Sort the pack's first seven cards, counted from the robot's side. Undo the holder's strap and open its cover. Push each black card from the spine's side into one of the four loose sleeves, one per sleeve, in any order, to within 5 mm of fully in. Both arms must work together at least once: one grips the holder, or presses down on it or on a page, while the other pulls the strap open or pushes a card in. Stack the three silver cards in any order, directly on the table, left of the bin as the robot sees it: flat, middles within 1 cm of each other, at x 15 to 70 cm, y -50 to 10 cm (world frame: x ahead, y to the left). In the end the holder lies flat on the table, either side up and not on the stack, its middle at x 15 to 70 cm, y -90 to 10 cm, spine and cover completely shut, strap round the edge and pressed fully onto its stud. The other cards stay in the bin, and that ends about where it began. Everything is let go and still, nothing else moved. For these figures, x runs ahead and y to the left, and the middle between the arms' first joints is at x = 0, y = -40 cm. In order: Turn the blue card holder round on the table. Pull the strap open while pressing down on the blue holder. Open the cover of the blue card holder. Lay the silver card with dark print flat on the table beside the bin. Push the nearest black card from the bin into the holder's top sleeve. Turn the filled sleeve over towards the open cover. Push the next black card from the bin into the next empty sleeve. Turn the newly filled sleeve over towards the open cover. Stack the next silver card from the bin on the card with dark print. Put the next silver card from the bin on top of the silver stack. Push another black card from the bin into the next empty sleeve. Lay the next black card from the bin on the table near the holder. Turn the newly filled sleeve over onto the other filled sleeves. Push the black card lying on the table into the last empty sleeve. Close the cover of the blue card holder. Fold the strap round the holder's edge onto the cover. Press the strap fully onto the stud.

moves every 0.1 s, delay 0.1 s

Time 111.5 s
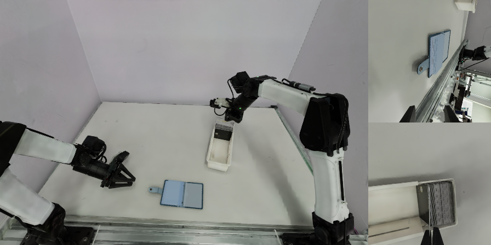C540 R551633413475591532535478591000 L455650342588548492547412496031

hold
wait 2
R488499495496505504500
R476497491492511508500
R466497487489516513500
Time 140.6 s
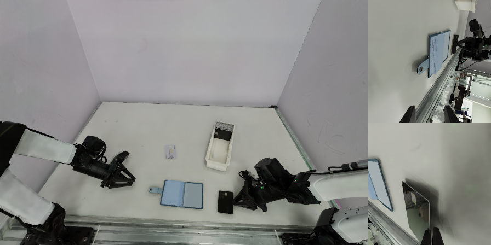C540 R548663329436576511574565484006 L455650342588548492547412496030

R498499502501500501510
R498498502
hold
hold
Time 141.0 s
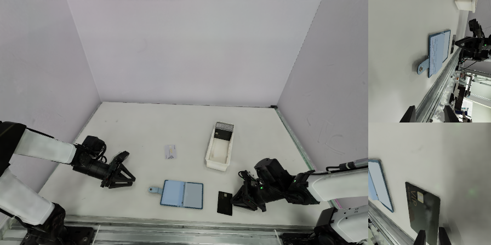C540 R547662330435575512573566485012 L455650342588548492547412496030

R502498500
R504496500
R509490498500500499512
R514484497500500499512
R512484498503493496514
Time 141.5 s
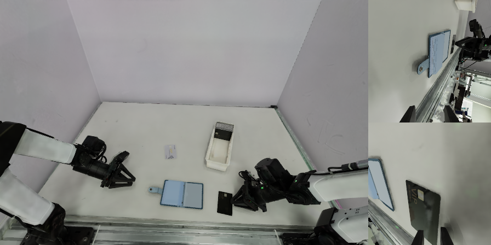C540 R548660329434574512573567485022 L455650342588548492547412496030

R509488498505485492507
R504493498505478488510
R501492500507475488507
R501492500508474488510
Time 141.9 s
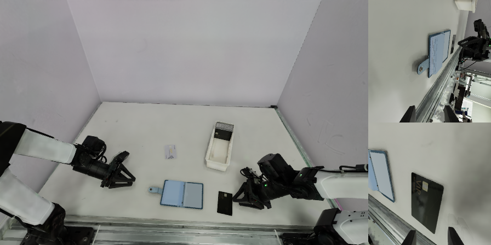C540 R549658329438578507578562498034 L455650342588548492547412496030

R502492498508473488507
R502493498508472487510
R502493498509472487507
R503496498509472487510
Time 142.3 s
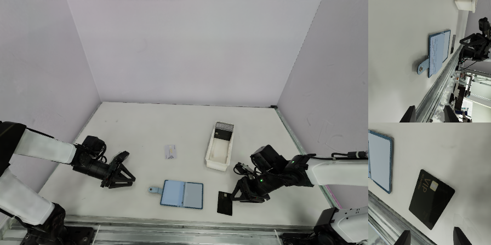C540 R548656330446584498582552524047 L455650342588548492547412496030

R504499497510471486507
R504500498510471486510
R503500500510471486507
R503498501510472486510
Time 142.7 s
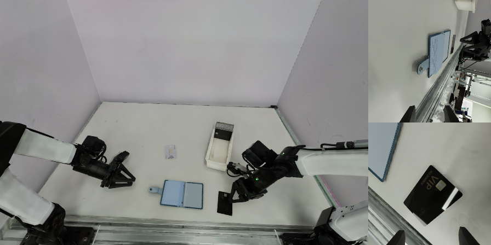C540 R548656329456589492578543545058 L455650342588548492547412496030

R504498501510472486507
R505498501510472486510
R505498501510472486507
R505498501510472485510
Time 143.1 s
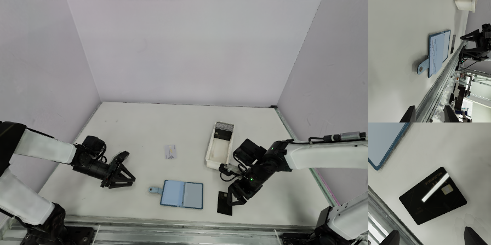C540 R547657329469595490567529569070 L455650342588548492547412496030

R505498502510472485507
R506499502510472485510
R507500502510472485507
R507502502509473485510
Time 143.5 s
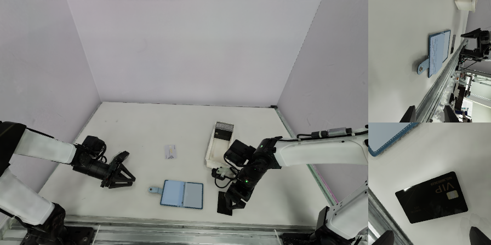C540 R546658329480598492552518583081 L455650342588548492547412496030

R506503503509473486507
R506501504507479489500
R506501505508479489507
R504501505508478488506
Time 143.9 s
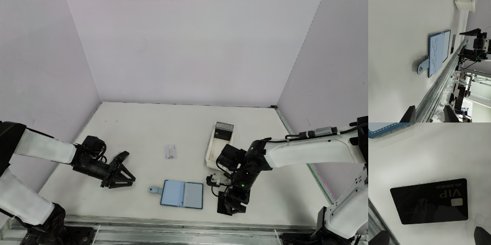C540 R546660329491600496533507594091 L455650342588548492547412496030

R503500504507481490500
R503498504505487492500
R506495504504493494500
R505493504503496496500
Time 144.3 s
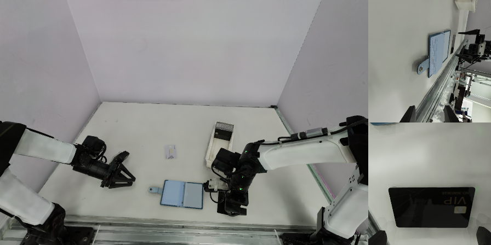C540 R546661329496600498523503597093 L455650342588548492547412496030

R504493503502497496500
R504493502502497496500
R503494502501497497500
R503496501
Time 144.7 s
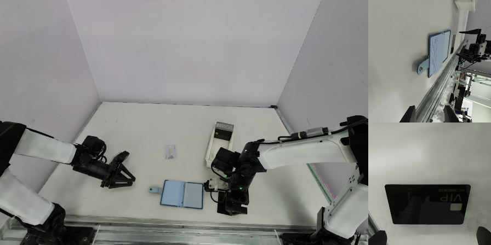C540 R546660330499600500520500598093 L455650342588548492547412496030

R502498500
hold
hold
hold
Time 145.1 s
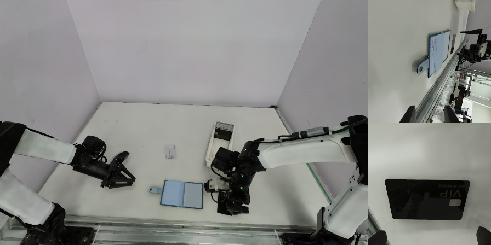C540 R547660330500600500519500598093 L455650342588548492547412496030

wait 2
R499504499500502501500
R499508498
R500511497500503501500
R501512496500504500500
R503513495499504499500
R505515494499503498500
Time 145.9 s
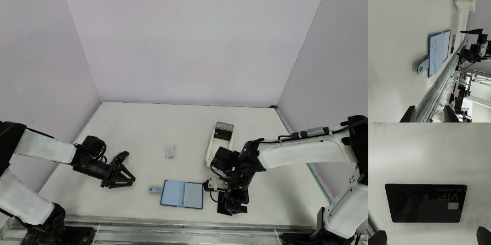C540 R545660330498600501520500598093 L455650342588548492547412496030

R507516494499503498500
R507516494499502498500
R507516495499502498500
R506515496499502498500
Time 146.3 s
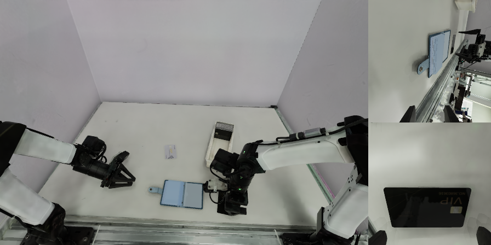C540 R545662330498600501520500598093 L455650342588548492547412496030

R507514495499502498500
R507512495499502498500
R508511495499502498500
R507510495499502498500
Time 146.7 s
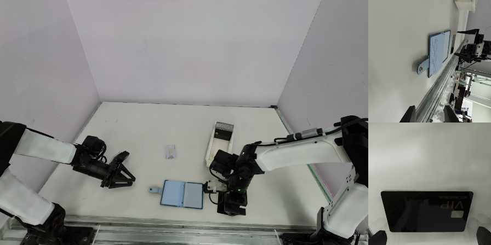C540 R545663330498600501520500598093 L455650342588548492547412496030

R508510495499502498500
R507508495499502498500
R504505497
hold
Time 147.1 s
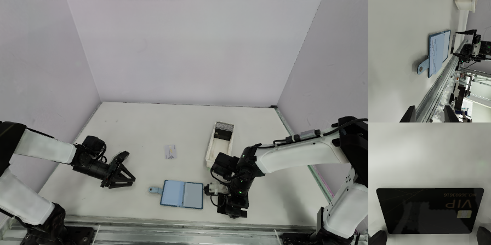C540 R547665329500600500522500598093 L455650342588548492547412496030

hold
hold
R500501500500500500493
R500501500500500500493
R500501500500500500494
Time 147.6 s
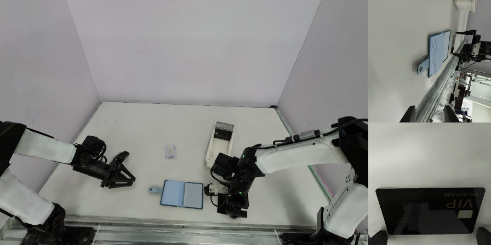C540 R547665329500600500522500598087 L455650342588548492547412496030

hold
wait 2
R500501500500500500491
R500501500500500500491
R500501500500500500493
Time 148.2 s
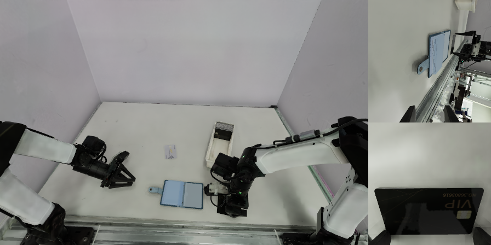C540 R547665329500600500522500598084 L455650342588548492547412496030

R501501500500500500493
R500501500500500500493
R501501500
R501501500500500500504
R500501500500500500490
hold
R500500500500500500504
hold
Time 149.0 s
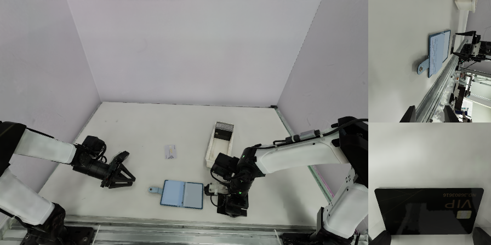C540 R547665329500600500522500598084 L455650342588548492547412496030

R500496500
R500491500
R501485500500500500490
R500479500
R486473504500499499504
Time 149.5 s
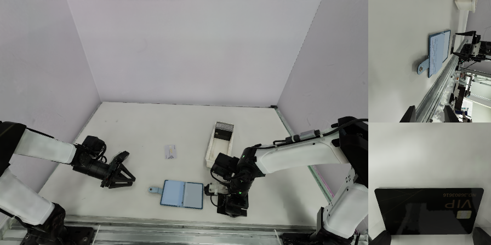C540 R547665329500600500522500598084 L455650342588548492547412496030

R472467508500498498500
R461465512500497499500
R459474512499497497500
R465482509498497494490
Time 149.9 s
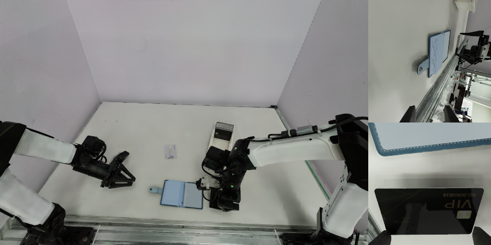C540 R536658332500600501520499598084 L455650342588548492547412496030

R468485507498497493490
R464487508498496494504
R465487508499497494500
R468488508499497494500
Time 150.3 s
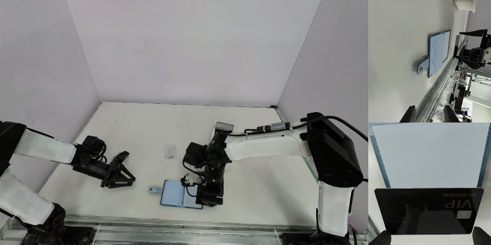C540 R522657336505600499516500599084 L455650342588548492547412496030

R481489505499498495490
R487490503499498495490
R490489503499498496504
R486489504499498497500
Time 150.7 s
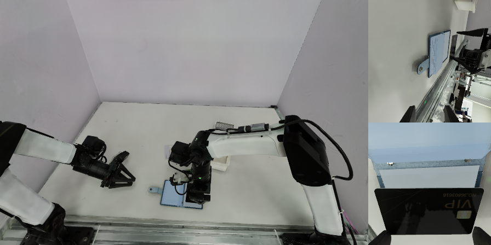C540 R517658337509600499514500599084 L455650342588548492547412496030

R485490503499498497500
R489490502499498497500
R492490501499498497500
R495489501499498498490
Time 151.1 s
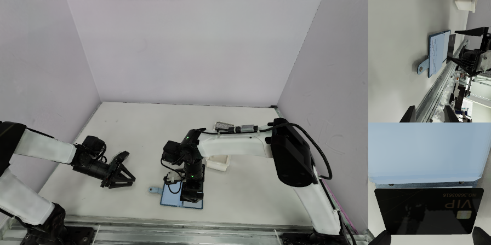C540 R512658338510599498513500599084 L455650342588548492547412496030

R497491501
R499494501500499499504
R500496500
R499495500
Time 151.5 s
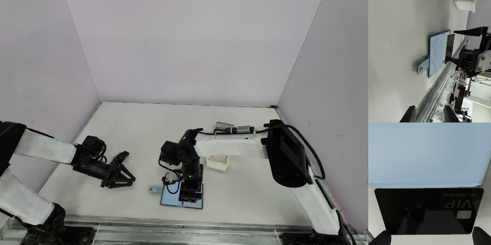C540 R512659338512599498513500599084 L455650342588548492547412496030

R499494500
R499494500500499500490
R499494500
R499493500500499500504
R499494500
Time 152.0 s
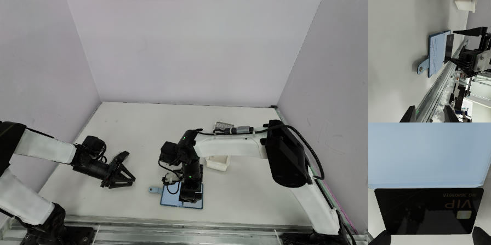C540 R512659338512599498513500599084 L455650342588548492547412496030

R499493500
R499494501500499500490
R500496500500499500504
hold
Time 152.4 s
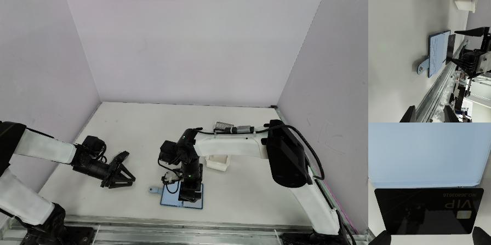C540 R511658339512599498513500599084 L455650342588548492547412496030

hold
R501500500500499500490
hold
R500500500500500500504
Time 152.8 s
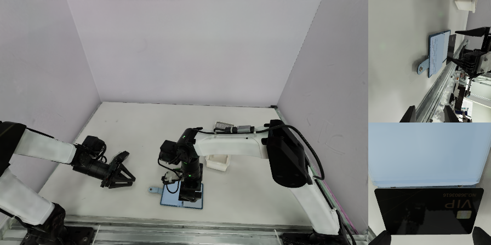C540 R512657338512599498512500599084 L455650342588548492547412496030

R500500499500499500500
R499500498500498499500
R499501498500498499490
hold
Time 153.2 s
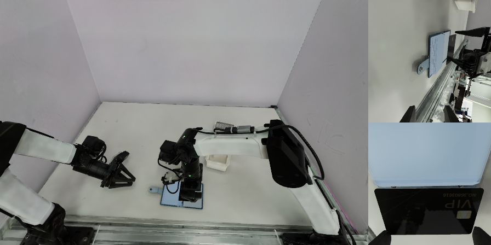C540 R512657338513599498511500599084 L455650342588548492547412496030

R499504500500500500504
R499506501
R499508502
R499509501
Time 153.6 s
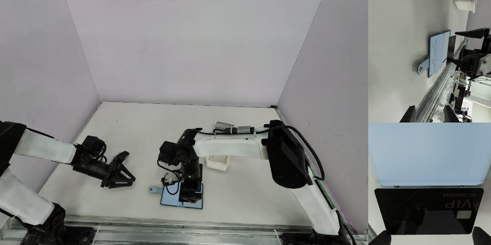C540 R511658338512599499510500599084 L455650342588548492547412496030

R499511501500500500490
R500512501500500500504
R500511501
R501511501
R502511500499501499490
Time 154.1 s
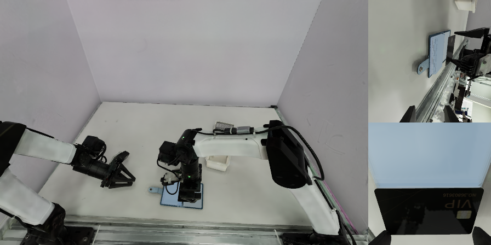C540 R511658338511599499510500599084 L455650342588548492547412496030

R503510500
R503510500499501499504
R503509500
R502506500
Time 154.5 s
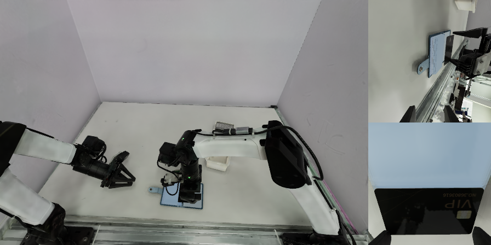C540 R511660338512599499510500599084 L455650342588548492547412496030

R500502501500501500490
R500500501
R501500500500501500504
hold
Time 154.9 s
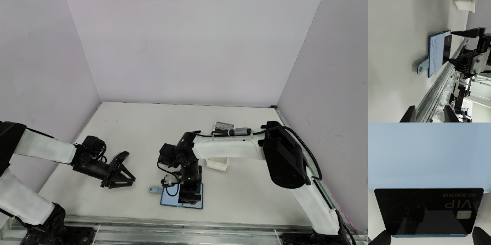C540 R511660338512599499510500599084 L455650342588548492547412496030

R501501500
R501501500500500500490
R500502500
R500502499500500500504
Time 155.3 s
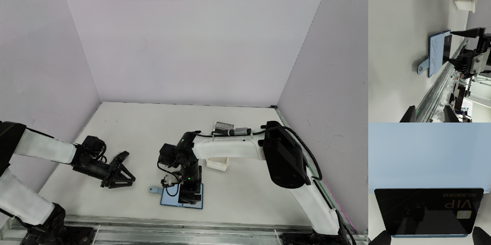C540 R511660338512599499510500599084 L455650342588548492547412496030

R498502499
R496502500
R494502501500500499490
R491502501
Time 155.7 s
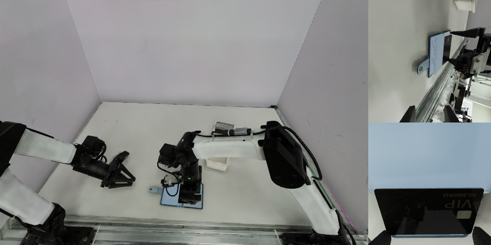C540 R511660338512599499510500599084 L455650342588548492547412496030

R491502501500500500504
R493502501
R495502500
R495502500500500500490
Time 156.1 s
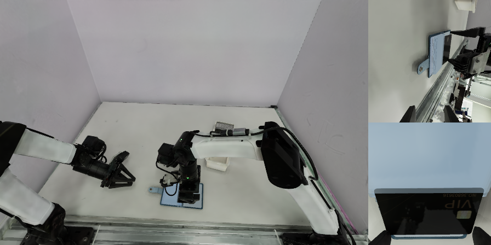C540 R510660338513599499510500599084 L455650342588548492547412496030

R495502500
R495502500500500500504
R496502500
R497502499
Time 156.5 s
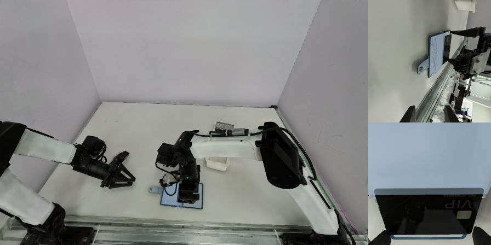C540 R510660339513599498510500599084 L455650342588548492547412496030

R498502499500500500490
R498502499
R493500500500500502504
R488499500500500503500
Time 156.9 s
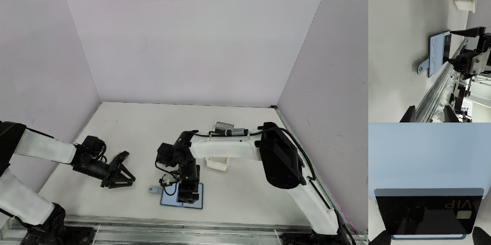C540 R509660339513599498510500599084 L455650342588548492547412496030

R483500500501500504500
R481501500501500505490
R480501501501500505490
R480501501501500505504
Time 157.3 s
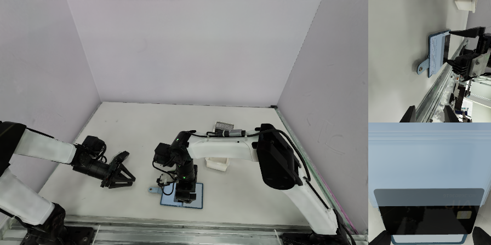C540 R506661339511599499510500600084 L455650342588548492547412496030

R480501501500501505500
R483501500500501504500
R488501500501501511490
R493500499502500517490
